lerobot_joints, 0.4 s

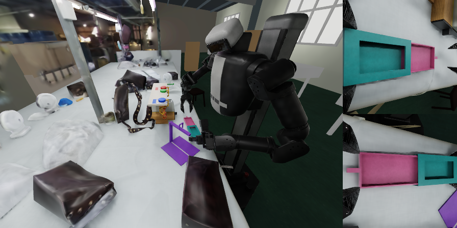R joints 69 -58 -33 -120 -4 -8 58, 159 -316 62, 2 57 -82, 100 -4 0, 53. L joints 26 22 -23 -118 -25 9 -61, 168 -36 9, -3 -82 -57, -100 4 0, 79. Camera 482 658 662, -15 -84 -52, -98 18 -1
{"right_j1.pos": 69.0, "right_j2.pos": -57.6, "right_j3.pos": -33.1, "right_j4.pos": -120.4, "right_j5.pos": -4.4, "right_j6.pos": -7.8, "right_j7.pos": 58.0, "right_grip.pos": 57, "left_j1.pos": 25.9, "left_j2.pos": 22.4, "left_j3.pos": -22.7, "left_j4.pos": -117.8, "left_j5.pos": -25.1, "left_j6.pos": 9.5, "left_j7.pos": -61.4, "left_grip.pos": 86}

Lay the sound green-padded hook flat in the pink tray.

{"right_j1.pos": 69.6, "right_j2.pos": -57.1, "right_j3.pos": -34.0, "right_j4.pos": -121.1, "right_j5.pos": -4.5, "right_j6.pos": -7.5, "right_j7.pos": 58.7, "right_grip.pos": 58, "left_j1.pos": 25.9, "left_j2.pos": 22.4, "left_j3.pos": -22.7, "left_j4.pos": -117.8, "left_j5.pos": -25.1, "left_j6.pos": 9.5, "left_j7.pos": -61.4, "left_grip.pos": 76}
